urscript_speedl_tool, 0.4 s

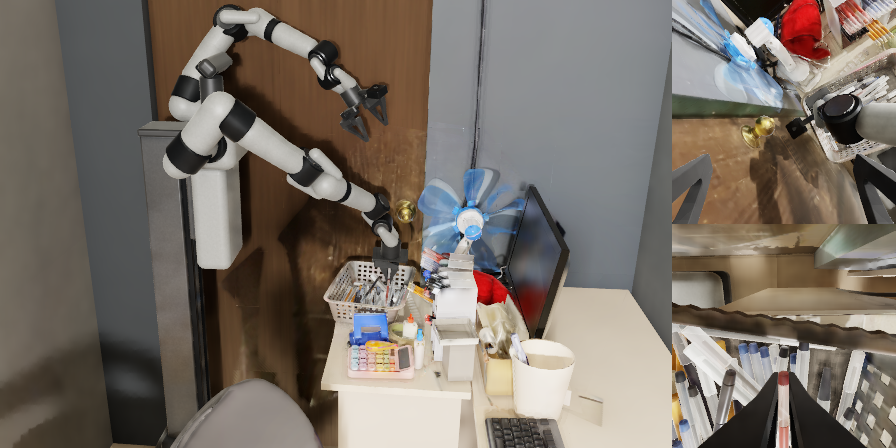R 157 866 1893, -2 98 19, 99 4 -12, 6. L 108 417 1895, 56 83 -7, -60 34 -72, 89. Camera 909, 0 34 94, 100 0 0

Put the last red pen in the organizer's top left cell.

speedl(in_tool([-0.001, -0.001, -0.015, 0.00, 0.01, 0.00]), a=5) # right
rq_move(243) # right
speedl(in_tool([0.000, 0.000, 0.000, 0.00, 0.00, 0.00]), a=5) # left
rq_move(2) # left
